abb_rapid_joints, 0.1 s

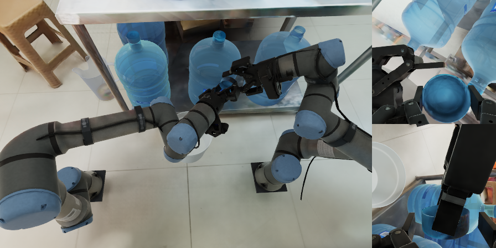R joints -32 -51 -115 -53 106 -92, 252 -200 614, 17 78 -60, 31 54 78, 76. L joints -161 -103 -90 -6 122 131, 244 -197 612, 76 -58 -29, 34 74 -58, 57. Camera -167 -26 1181, 43 -2 -90, -5 -100 0
T_ROB_R: MoveAbsJ [-32.5,-51.0,-114.8,-53.1,106.1,-92.4], vmax, fine, tool0;
T_ROB_R: g_MoveTo 76.5;
T_ROB_L: MoveAbsJ [-161.1,-103.3,-90.3,-6.0,122.0,130.9], vmax, fine, tool0;
T_ROB_L: g_MoveTo 56.6;

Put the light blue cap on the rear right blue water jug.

T_ROB_R: MoveAbsJ [-31.9,-51.3,-115.3,-52.2,105.6,-92.0], vmax, fine, tool0;
T_ROB_R: g_MoveTo 40.0;
T_ROB_L: g_MoveTo 40.2;
